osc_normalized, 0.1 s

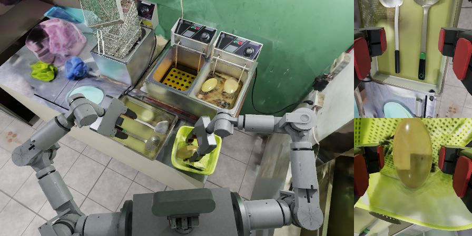R 394 -85 30, -2 29 -96, -100 -8 0, 106. L 515 270 190, 21 -20 -96, -82 50 -29, 106. Camera -14 12 1239, 47 -2 -88, -7 -100 -2

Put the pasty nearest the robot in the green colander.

[-0.003, 0.011, -0.007, 0.000, 0.000, 0.000, -1.00, 0.000, 0.000, 0.000, 0.000, 0.000, 0.000, -1.00]
